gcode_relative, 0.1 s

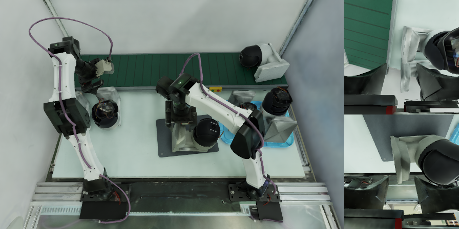R 222 -8 170, 9 0 -100, 1 -100 0, 66. L 437 379 186, 23 -30 -93, -96 -23 -16, 77. Camera -175 8 951, 51 2 -86, 1 -100 -2

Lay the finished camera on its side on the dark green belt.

T1 G91 G1 X0.5 Y0.3 Z-13.7 A-0.2 B0.1 C0.1 S65.9
T2 G91 G1 X0.0 Y0.0 Z0.0 A0.0 B0.0 C0.0 S75.9
